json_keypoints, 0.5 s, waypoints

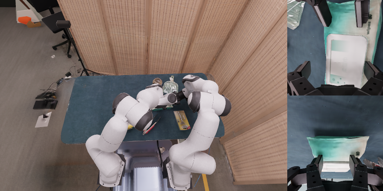R 538 -206 52, -18 75 -64, -97 -24 -1, 44. L 520 -128 61, 41 10 -91, -88 -23 -42, 85. Camera -147 33 1242, 53 0 -85, 4 -100 2
{"right": {"points": [559.4, -295.8, 128.7, 568.7, -198.2, 52.6, 507.1, -213.4, 52.1]}, "left": {"points": [471.1, -140.9, 170.4, 473.6, -140.2, 39.4, 565.9, -116.4, 83.4]}}

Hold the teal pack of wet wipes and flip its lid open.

{"right": {"points": [551.1, -295.1, 121.1, 559.2, -198.5, 43.5, 497.5, -214.1, 43.8]}, "left": {"points": [469.0, -140.5, 172.1, 471.9, -140.2, 41.1, 564.1, -116.3, 85.3]}}
